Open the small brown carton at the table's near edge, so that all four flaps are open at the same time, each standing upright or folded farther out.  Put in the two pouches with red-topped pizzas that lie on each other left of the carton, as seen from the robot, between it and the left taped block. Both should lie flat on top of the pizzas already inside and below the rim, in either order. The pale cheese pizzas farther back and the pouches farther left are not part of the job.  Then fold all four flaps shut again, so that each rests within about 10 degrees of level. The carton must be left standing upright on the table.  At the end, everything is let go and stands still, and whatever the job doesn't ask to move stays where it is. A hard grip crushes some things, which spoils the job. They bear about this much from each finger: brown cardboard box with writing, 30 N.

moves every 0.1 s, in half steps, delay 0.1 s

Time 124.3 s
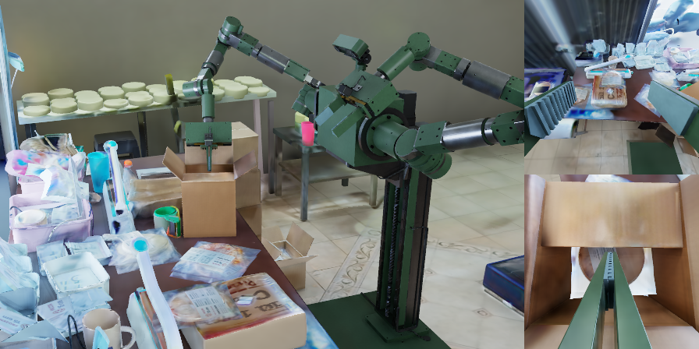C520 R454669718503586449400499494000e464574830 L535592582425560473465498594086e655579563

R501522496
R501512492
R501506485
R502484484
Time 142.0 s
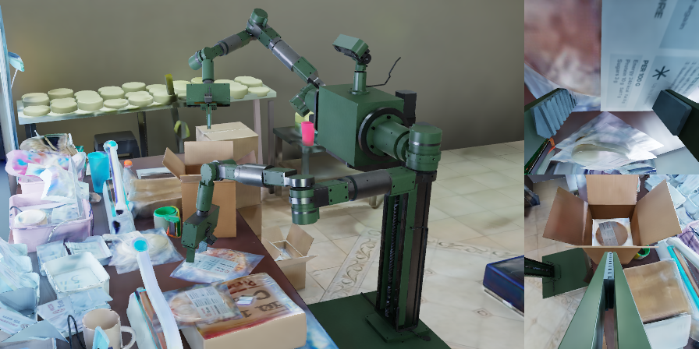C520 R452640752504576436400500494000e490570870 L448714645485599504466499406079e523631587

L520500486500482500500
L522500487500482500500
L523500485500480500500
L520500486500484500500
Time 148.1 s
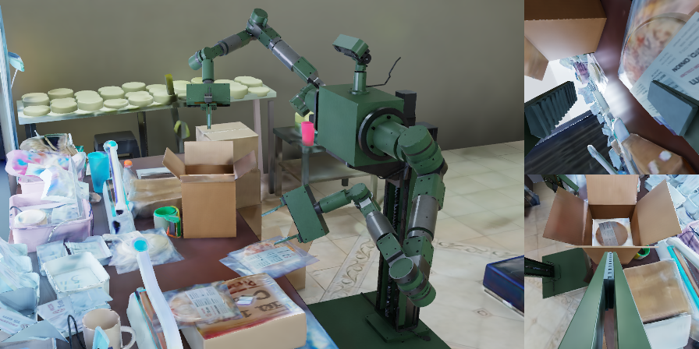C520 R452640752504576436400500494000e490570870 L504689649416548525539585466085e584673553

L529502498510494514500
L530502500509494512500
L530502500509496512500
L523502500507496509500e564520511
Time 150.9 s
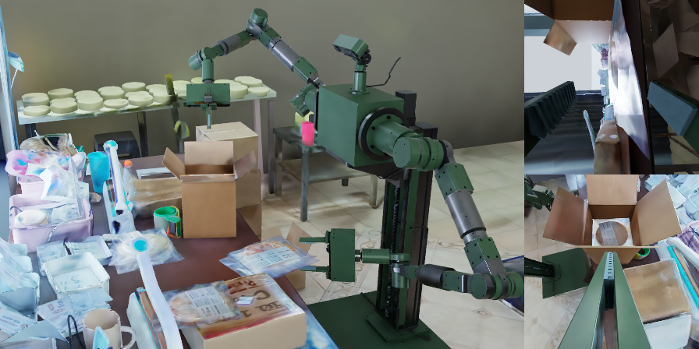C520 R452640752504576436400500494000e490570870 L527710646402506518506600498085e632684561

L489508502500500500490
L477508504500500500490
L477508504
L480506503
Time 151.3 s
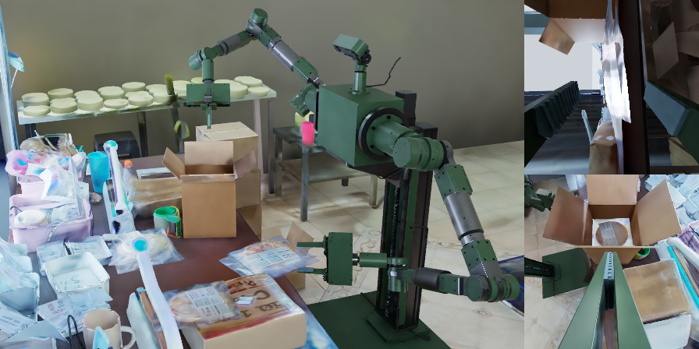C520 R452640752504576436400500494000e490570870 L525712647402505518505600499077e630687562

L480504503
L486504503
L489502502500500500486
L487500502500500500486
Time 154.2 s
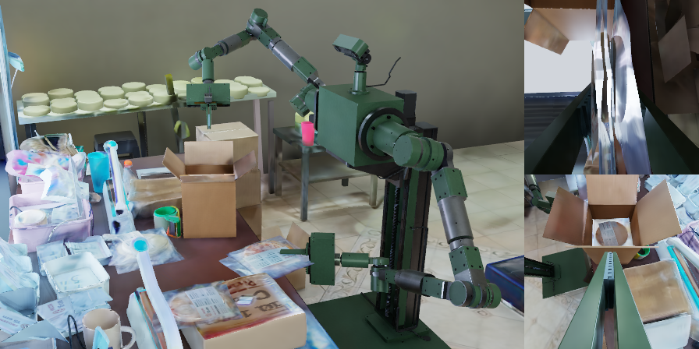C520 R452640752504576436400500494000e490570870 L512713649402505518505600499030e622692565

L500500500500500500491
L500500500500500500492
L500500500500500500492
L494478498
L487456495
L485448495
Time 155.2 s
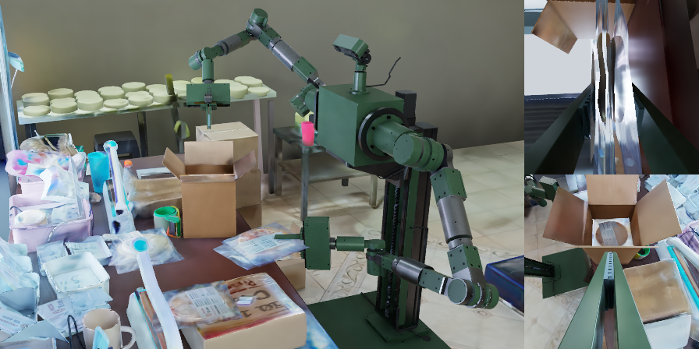C520 R452640752504576436400500494000e490570870 L507697647402508520508600498029e619689561

L472400488496506492490
L472400488496506492490
L472398488498506495490
L463398491496510492490
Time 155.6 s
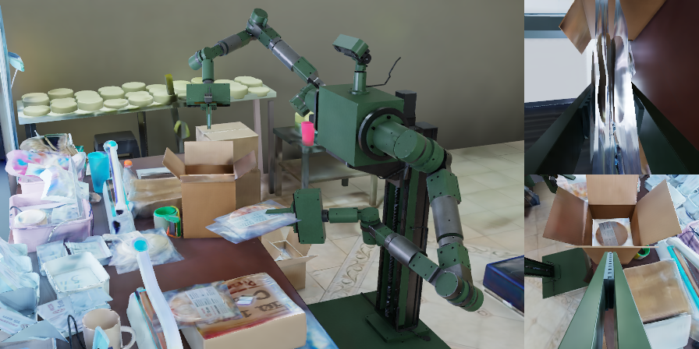C520 R452640752504576436400500494000e490570870 L502676645404515525514599495029e608680554

L453400494493512489490
L463400495493512489490
L475398497493514489490
L487398500493514489490
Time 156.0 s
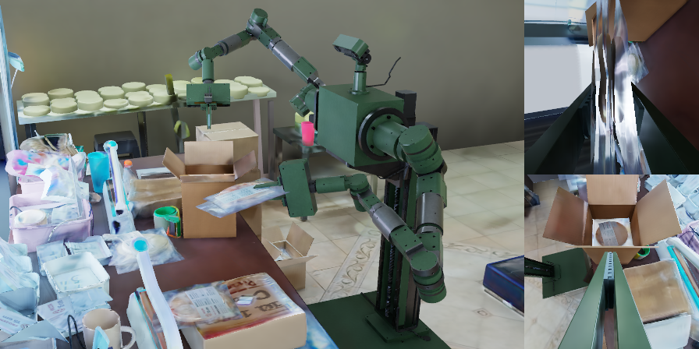C520 R452640752504576436400500494000e490570870 L494656643409525532523597489029e589662547

L497394501493512491490e463388478
L478416532493512489490e419414507
L455438565496512488490
L450442578495512490490
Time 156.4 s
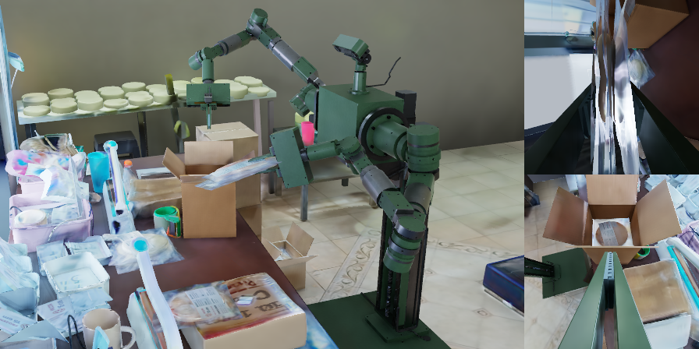C520 R452640752504576436400500494000e490570870 L490638647415536539531593482029e575639545

L452442578495512492490
L450444578493514489490
L450444578493514489490
L451444576495512490490e424430562
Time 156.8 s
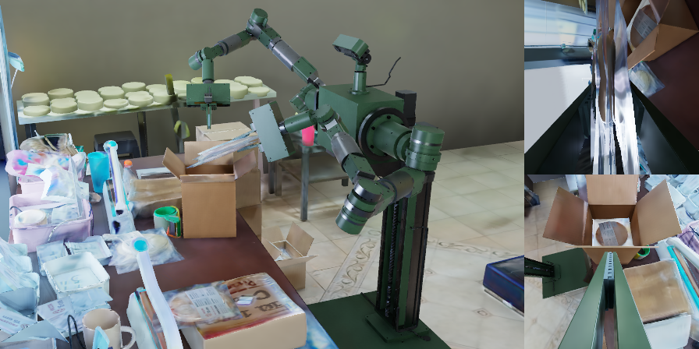C520 R452640752504576436400500494000e490570870 L479626663422545545537589475029e553621555

L453444577495512490490e431434566
L454446579493512489490
L452446574493512489490
L453446577495512490490
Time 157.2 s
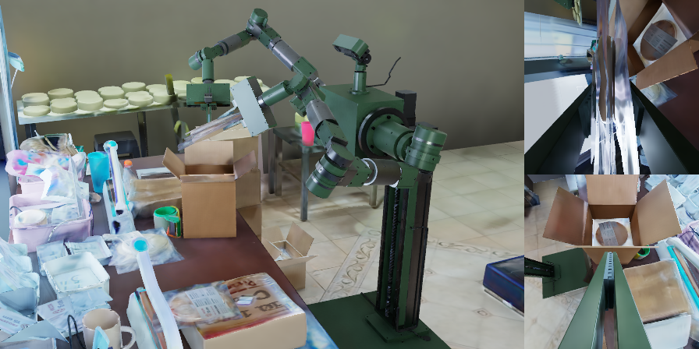C520 R452640752504576436400500494000e490570870 L468615679431553549542585467029e539606569

L450444573496510488490
L475470546498506493490
L495492515
hold
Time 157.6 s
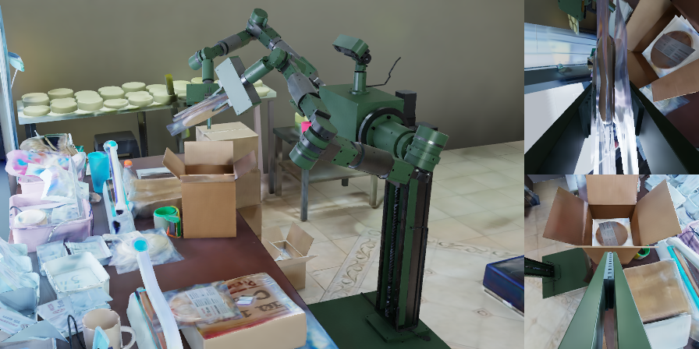C520 R452640752504576436400500494000e490570870 L461606691437558551544582463029e532596582

hold
hold
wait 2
L501510504498502499490
L500522511
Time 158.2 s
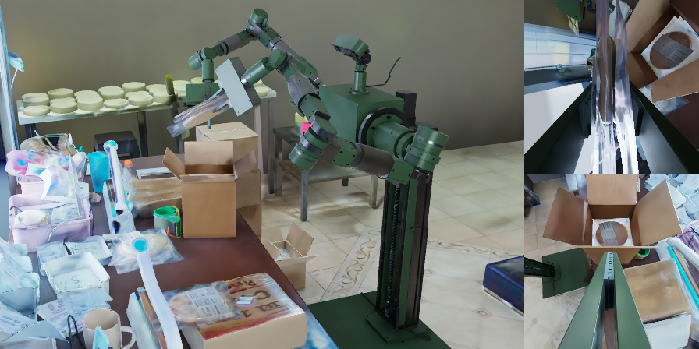C520 R452640752504576436400500494000e490570870 L461607691437558551544581462029e532596582

L502524513
L502526511
L502526511499502497490
L502526513
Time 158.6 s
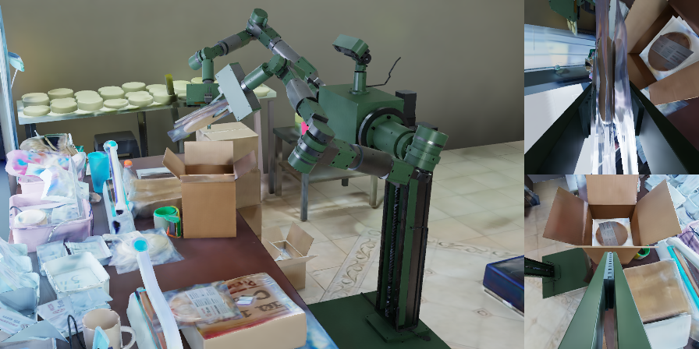C520 R452640752504576436400500494000e490570870 L461612693438559551545581462029e531598583

L502524513
L501516509
L501518509500502500490
L500524511
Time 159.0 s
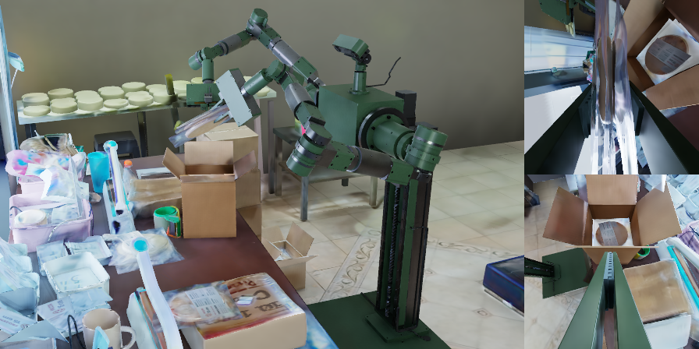C520 R452640752504576436400500494000e490570870 L461616695438559552545580461029e529600584

L502526511499502497490
L502526511
L502524513
L502524513499502497490
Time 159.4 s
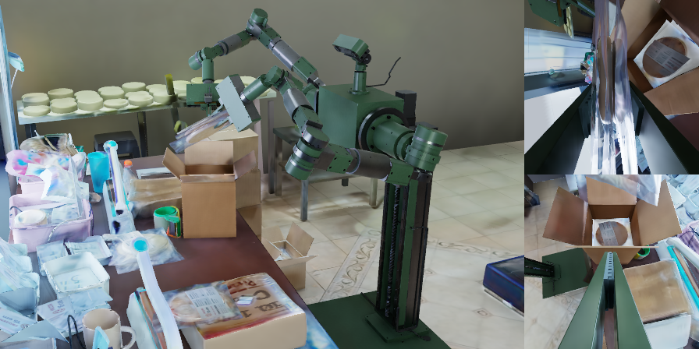C520 R452640752504576436400500494000e490570870 L461621698439560552545580460029e528602585

L502526513
L501518509
L501516509
L502524511
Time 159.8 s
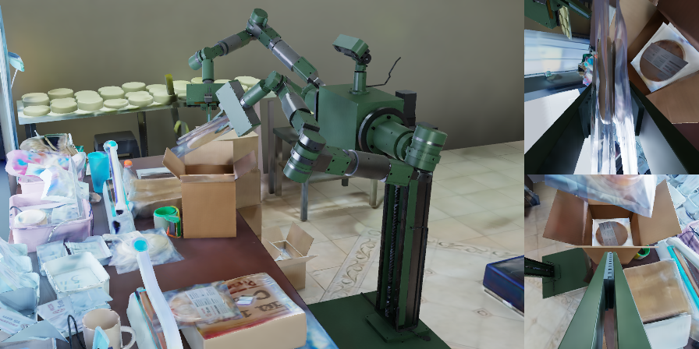C520 R452640752504576436400500494000e490570870 L461626700441561552546579459029e526604586

L502526511498502499490
L502526513
L502524513501502498490
L502524513
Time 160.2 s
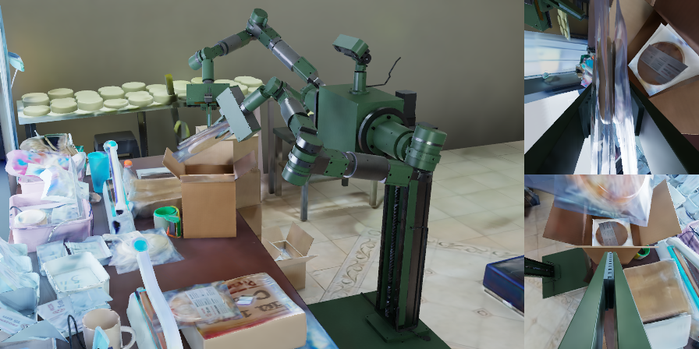C520 R452640752504576436400500494000e490570870 L462631703441562552546578458029e525607588

L500526513499502497490
L501518509
L501518504
L497524503
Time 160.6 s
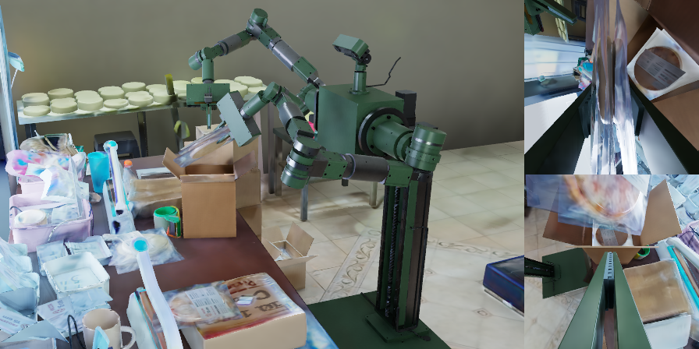C520 R452640752504576436400500494000e490570870 L462636705443563553546578457029e524609589

L496528505
L496528505
L496528505
L497526503
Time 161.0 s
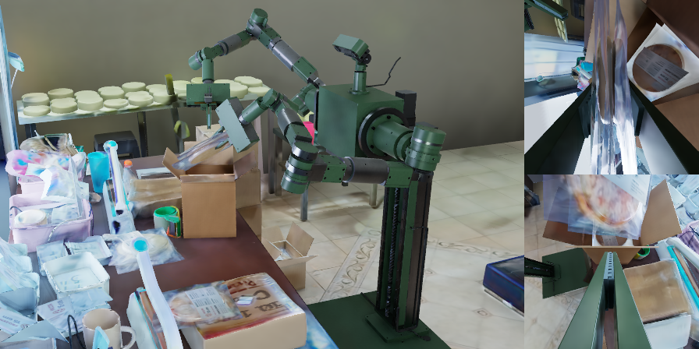C520 R452640752504576436400500494000e490570870 L461641705443563553546578457029e523613589

L497528503
L496524505
L497524503
L499526502
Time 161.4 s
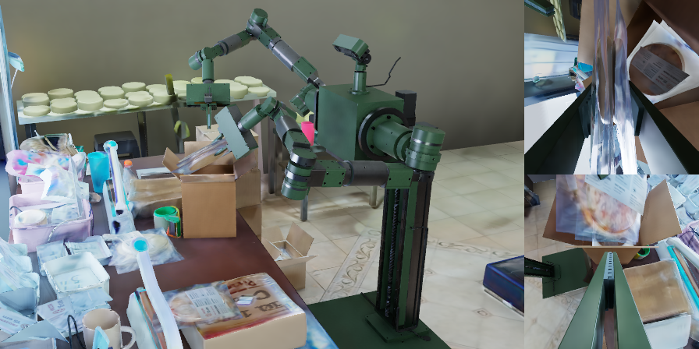C520 R452640752504576436400500494000e490570870 L460647706443563553546578457029e522617590

L499528502
L499528502
L500516500
L500516500
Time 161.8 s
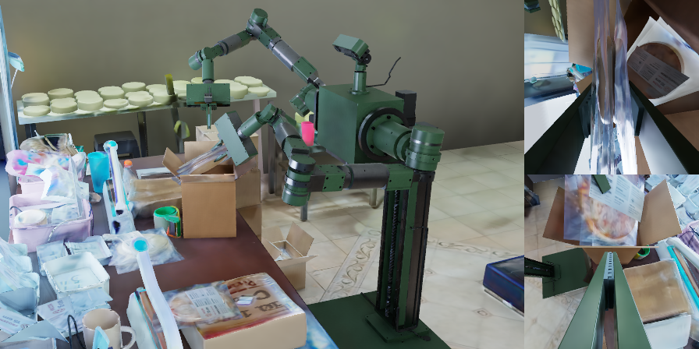C520 R452640752504576436400500494000e490570870 L460652707443563553546578457029e522620590

L499524502
L499528502
L500530500
L500518500
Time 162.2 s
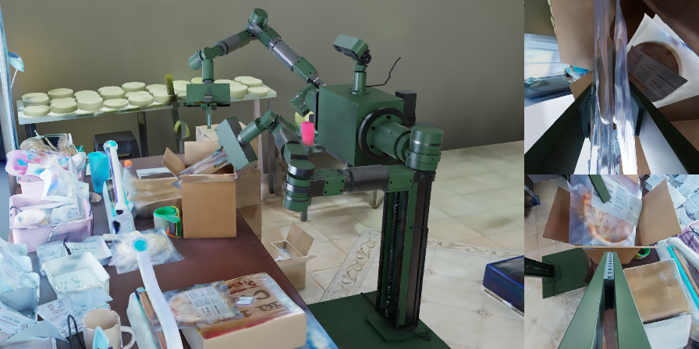C520 R452640752504576436400500494000e490570870 L459657707443563553546578457029e521624590

L496502505498500499522
L490496509497500497522
L491496507494500494534
L494496506493500491525
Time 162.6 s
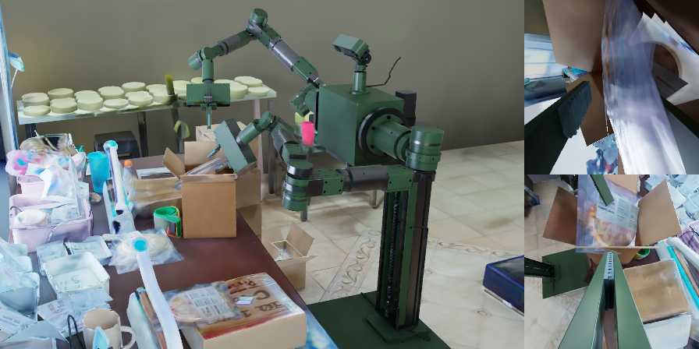C520 R452640752504576436400500494000e490570870 L459658708444565552548576456057e521623592

L499510502488500485521
L503524497483500481511
L508528496482500481500
L510528495483500481500
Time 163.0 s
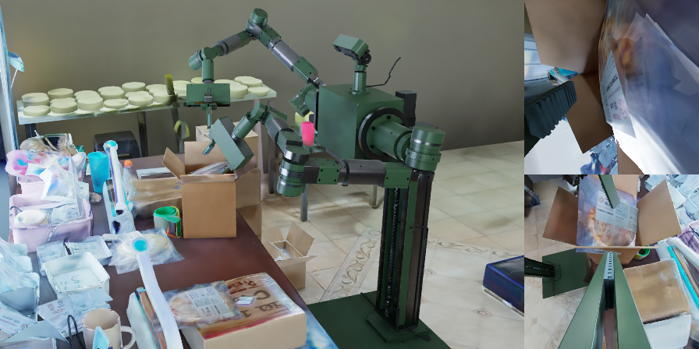C520 R452640752504576436400500494000e490570870 L458661708452575545555566449086e519616597

L508522495486500484500
L509522493486500484500
L509526493483500481500
L508522495486500484500
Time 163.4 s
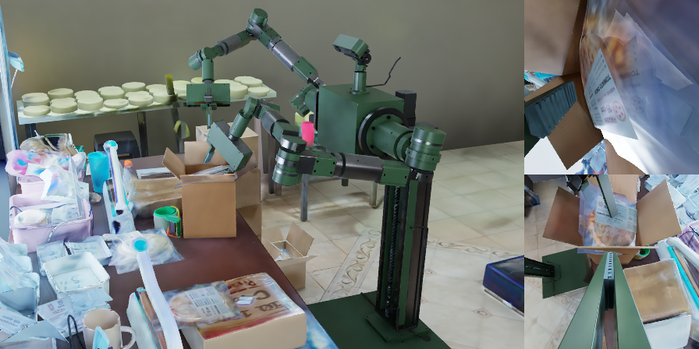C520 R452640752504576436400500494000e490570870 L460666706462585536563552442086e517612604

L508520495486500484500
L509522493483500481500
L511520493483500481500
L511516493483500483500
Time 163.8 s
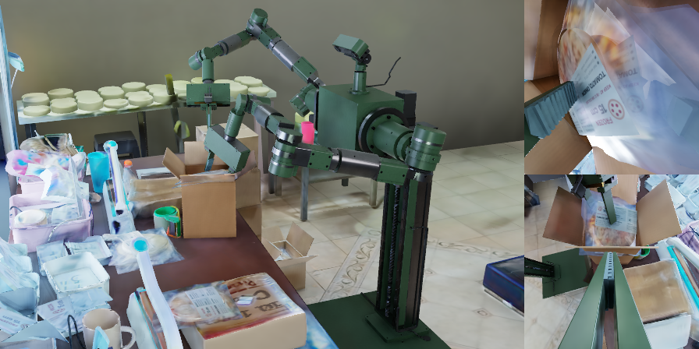C520 R452640752504576436400500494000e490570870 L461670705474593525569536437086e515609611

L506508496491500490500
L503500499
L510454491507500509460
L518410485513500517460
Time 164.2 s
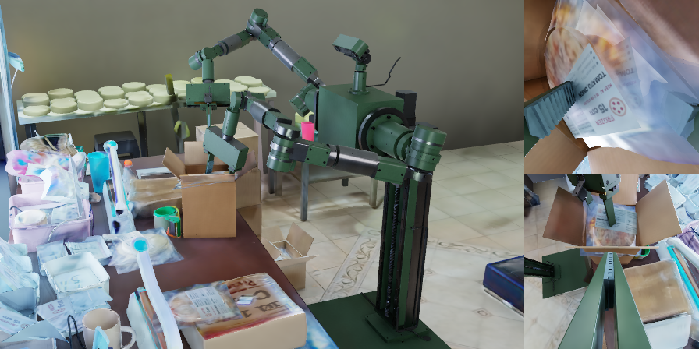C520 R452640752504576436400500494000e490570870 L463670704478595521570530436079e515607615

L519396483517500519468
L517396483517500519486
L509442486509500510493
L501486496
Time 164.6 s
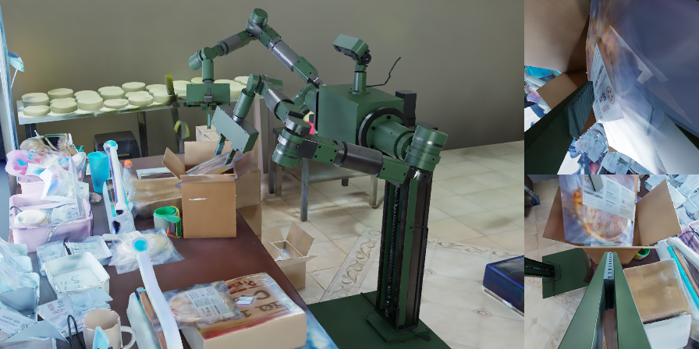C520 R452640752504576436400500494000e490570870 L467650701467589531566545440043e519600603

hold
hold
hold
hold
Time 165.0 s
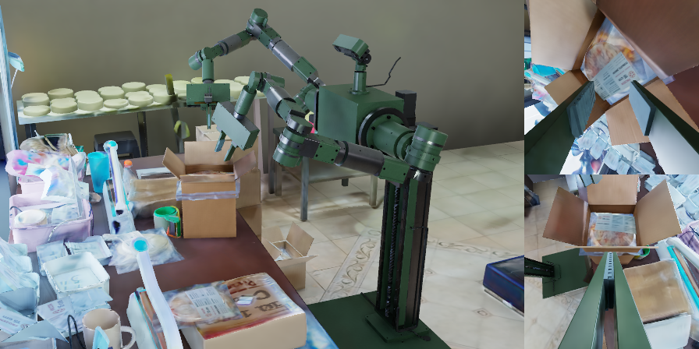C520 R452640752504576436400500494000e490570870 L467649700466589531565546440041e520600602

L498502489505494493460
R501500498 L494502476509488488460
R499500497 L493502472511488487476
Re488524510 L497500484507494492500
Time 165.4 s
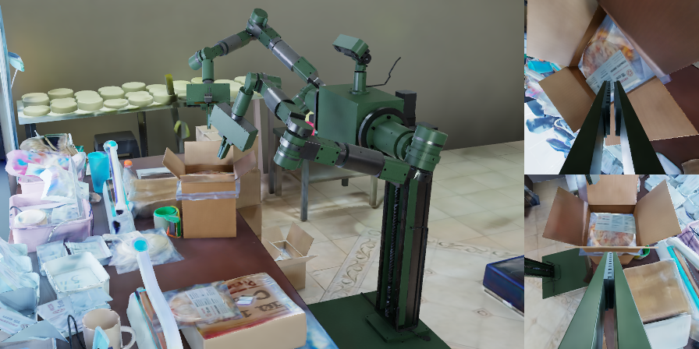C520 R452640752504576435400500494000e490570870 L466649698469589534571545445002e520601600

R501502498e487528512 L495500483505492491500
R499502497 L493500478509488486500
L492500474512488485500
L497500484505494491500
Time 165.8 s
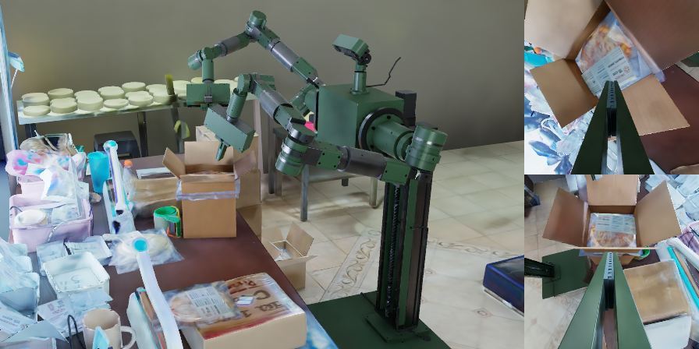C520 R452640752504576435400500493000e488573871 L465649694474589537578542453000e521604596

R499502497 L495500485505492491500
R499502497e489520507 L493500478511488487500
R499502497e489520507 L492502474512488485500
L497502484505492491500
